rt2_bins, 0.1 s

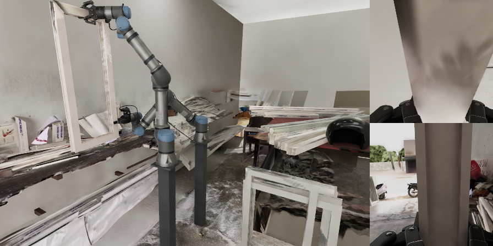R 487 326 254, 2 100 -1, 100 -2 -2, 47. L 505 512 1001, 89 46 -2, -1 -2 -100, 52. Camera -769 1497 600, 45 -87 -21, -89 -46 0

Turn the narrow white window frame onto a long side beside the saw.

0 128 124 129 126 128 128 237 129 131 127 125 128 128 221
